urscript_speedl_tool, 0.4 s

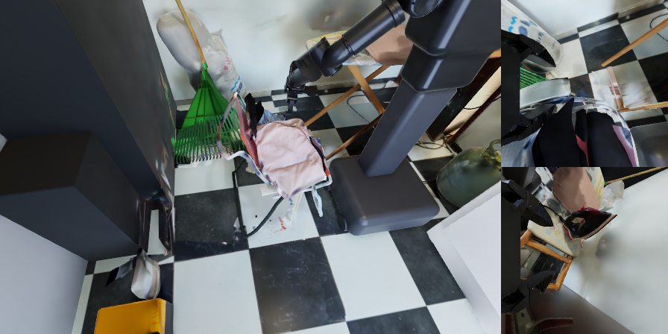R 1224 458 1252, -49 58 65, 78 -3 62, 94. L 217 980 1158, -5 97 24, -10 24 -97, 84. Camera 651, -1 81 59, 100 1 0

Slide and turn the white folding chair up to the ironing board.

speedl(in_tool([0.000, 0.000, 0.000, 0.00, 0.00, 0.00]), a=5) # right
rq_move(0) # right
speedl(in_tool([-0.041, 0.063, -0.160, 0.00, 0.00, 0.00]), a=5) # left
rq_move(27) # left
